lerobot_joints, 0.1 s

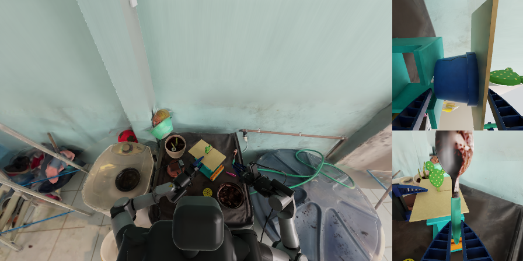R joints 2 -51 -37 -130 -96 59 -113, 412 -247 240, 75 61 -24, 63 -78 0, 13. L joints -43 43 -53 -117 -25 31 -74, 480 -61 158, 75 -66 1, -2 0 100, 79. Camera -51 -15 1063, 67 0 -75, 2 -100 1
{"right_j1.pos": 1.7, "right_j2.pos": -50.8, "right_j3.pos": -36.7, "right_j4.pos": -129.8, "right_j5.pos": -96.0, "right_j6.pos": 59.2, "right_j7.pos": -112.6, "right_grip.pos": 12, "left_j1.pos": -43.3, "left_j2.pos": 43.4, "left_j3.pos": -53.4, "left_j4.pos": -117.2, "left_j5.pos": -25.4, "left_j6.pos": 31.0, "left_j7.pos": -73.8, "left_grip.pos": 77}

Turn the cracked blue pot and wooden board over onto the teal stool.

{"right_j1.pos": 1.7, "right_j2.pos": -50.8, "right_j3.pos": -36.7, "right_j4.pos": -129.8, "right_j5.pos": -96.0, "right_j6.pos": 59.2, "right_j7.pos": -112.6, "right_grip.pos": 0, "left_j1.pos": -44.7, "left_j2.pos": 42.8, "left_j3.pos": -54.2, "left_j4.pos": -115.8, "left_j5.pos": -25.7, "left_j6.pos": 31.0, "left_j7.pos": -74.3, "left_grip.pos": 78}
